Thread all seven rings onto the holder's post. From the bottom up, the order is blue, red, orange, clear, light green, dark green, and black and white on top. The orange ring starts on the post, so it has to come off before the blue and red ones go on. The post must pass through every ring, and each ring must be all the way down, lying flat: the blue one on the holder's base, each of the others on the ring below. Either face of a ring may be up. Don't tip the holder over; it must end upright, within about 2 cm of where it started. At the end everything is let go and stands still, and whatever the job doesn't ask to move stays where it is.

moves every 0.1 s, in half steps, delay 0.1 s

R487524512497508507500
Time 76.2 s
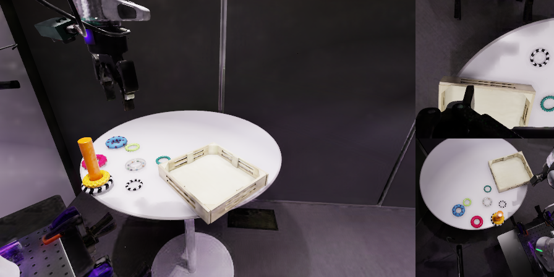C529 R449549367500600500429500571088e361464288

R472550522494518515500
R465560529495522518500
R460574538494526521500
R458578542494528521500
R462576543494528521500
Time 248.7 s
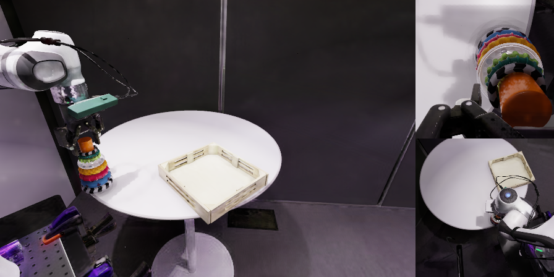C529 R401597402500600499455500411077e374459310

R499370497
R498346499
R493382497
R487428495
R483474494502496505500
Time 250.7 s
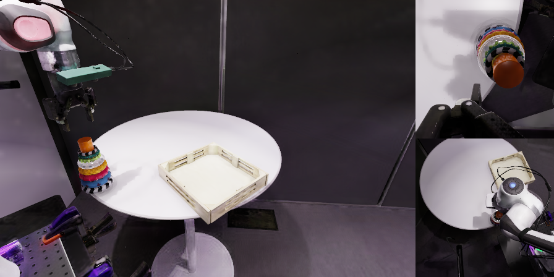C529 R400577401500600500455499411077e368460298

hold
hold
hold
hold
hold
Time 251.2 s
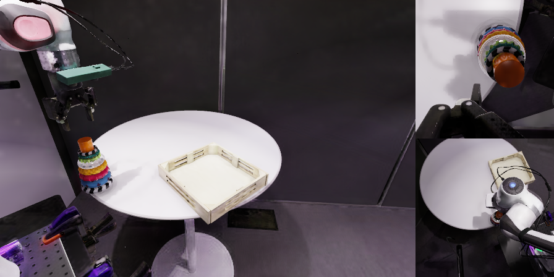C529 R400576402500600500455500411077e368460298

done
